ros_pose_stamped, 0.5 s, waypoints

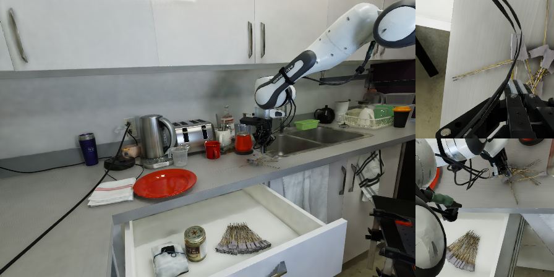R 624 -214 68, 2 1 -100, 90 -44 1, 4. Camera 368 707 383, 51 -83 -24, -86 -51 -7
pose: {position: {x: 0.6241, y: -0.2142, z: 0.0684}, orientation: {x: -0.848, y: -0.530, z: -0.011, w: 0.000}}
gripper: {position: 0.0042}

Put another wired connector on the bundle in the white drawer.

pose: {position: {x: 0.6134, y: -0.2158, z: 0.0768}, orientation: {x: -0.852, y: -0.524, z: 0.001, w: 0.001}}
gripper: {position: 0.0002}
